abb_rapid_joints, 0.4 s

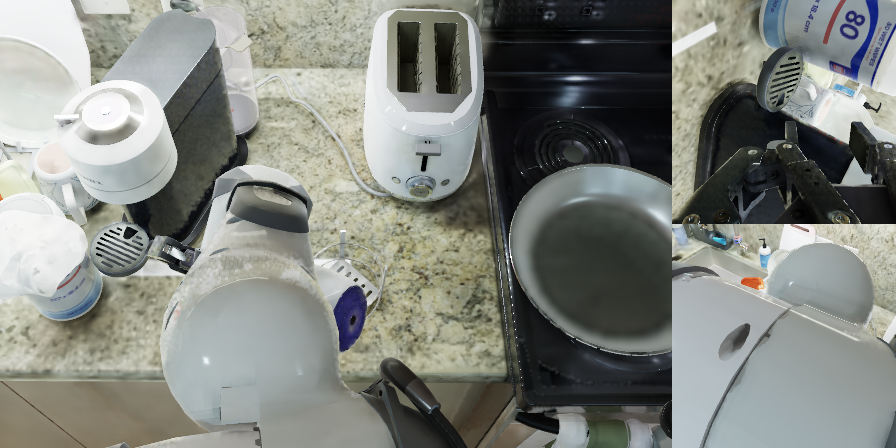R joints -17 19 23 -131 106 142 -77, 596 161 182, 50 69 -52, 4 58 81, 44. Camera 138 -52 1047, 50 -2 -87, -3 -100 0
MoveAbsJ [-17.4,18.9,22.8,-130.6,106.1,142.4,-76.9], vmax, fine, tool0;
g_MoveTo 44.0;

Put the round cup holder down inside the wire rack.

MoveAbsJ [-19.6,29.9,22.9,-131.4,127.1,127.1,-88.9], vmax, fine, tool0;
g_MoveTo 44.3;
